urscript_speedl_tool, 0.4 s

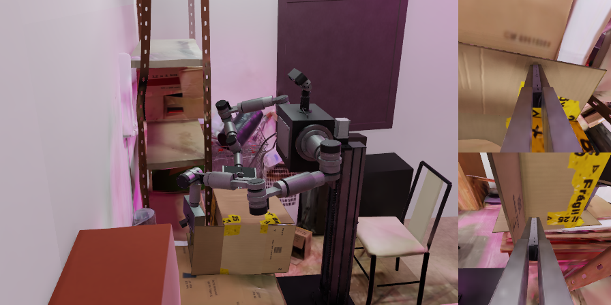R 49 841 1729, 1 36 -93, -99 -10 -5, 0. L -152 930 1489, -9 99 5, -35 -8 93, 0. Camera 1033, 0 34 94, 100 0 0

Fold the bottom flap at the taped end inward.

speedl(in_tool([0.018, -0.016, 0.033, 0.07, 0.03, -0.03]), a=5) # right
rq_move(255) # right
speedl(in_tool([0.000, 0.000, 0.000, 0.00, 0.00, 0.00]), a=5) # left
rq_move(255) # left
